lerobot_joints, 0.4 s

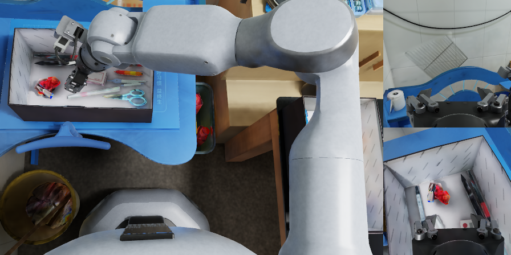R joints -150 -86 90 79 99 -34 -6, 466 188 79, 8 45 -89, 95 -30 -6, 68. L joints 100 -63 -74 -136 -40 34 22, 414 325 327, 93 -27 -26, -28 -96 0, 90. Camera 153 0 906, 21 -14 -97, -4 -99 13
{"right_j1.pos": -150.0, "right_j2.pos": -85.6, "right_j3.pos": 89.8, "right_j4.pos": 78.9, "right_j5.pos": 98.5, "right_j6.pos": -33.6, "right_j7.pos": -6.1, "right_grip.pos": 76, "left_j1.pos": 100.2, "left_j2.pos": -62.7, "left_j3.pos": -73.7, "left_j4.pos": -136.3, "left_j5.pos": -40.4, "left_j6.pos": 34.4, "left_j7.pos": 22.5, "left_grip.pos": 100}

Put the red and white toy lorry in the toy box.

{"right_j1.pos": -159.1, "right_j2.pos": -85.5, "right_j3.pos": 101.1, "right_j4.pos": 77.9, "right_j5.pos": 107.1, "right_j6.pos": -34.0, "right_j7.pos": 4.8, "right_grip.pos": 76, "left_j1.pos": 100.2, "left_j2.pos": -62.7, "left_j3.pos": -73.7, "left_j4.pos": -136.3, "left_j5.pos": -40.4, "left_j6.pos": 34.4, "left_j7.pos": 22.5, "left_grip.pos": 100}
